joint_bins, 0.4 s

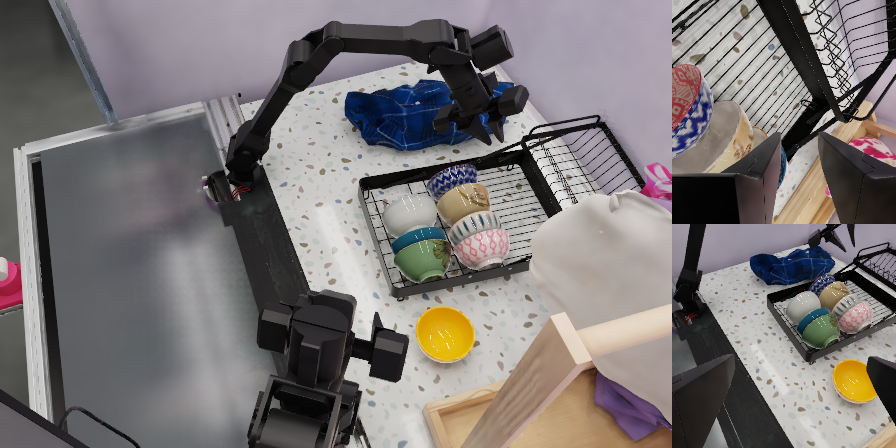R joints -8 25 84 -89 0 0, 35 -253 357, 50 70 -51, 82 -57 1, 83. L joints 28 119 118 -53 17 -73, 474 59 220, 41 -48 -78, 57 -53 63, 23. Camera -89 -564 1065, 19 53 -83, 94 -34 0

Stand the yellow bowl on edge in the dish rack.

128 128 128 128 128 128 247 80 127 86 193 102 196 69
